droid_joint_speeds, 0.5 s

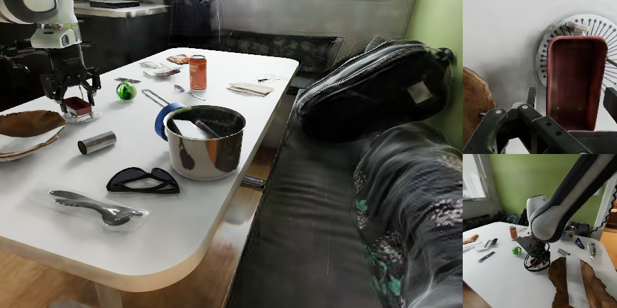R joints 41 43 -14 -101 13 143 110, 572 310 41, -1 -2 -100, 100 1 -1, 73. Camera 272 -507 356, 66 56 -50, 66 -75 4

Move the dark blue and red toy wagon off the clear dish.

[0.02, 0.00, -0.02, 0.00, 0.01, 0.00, 0.00, 0.89]
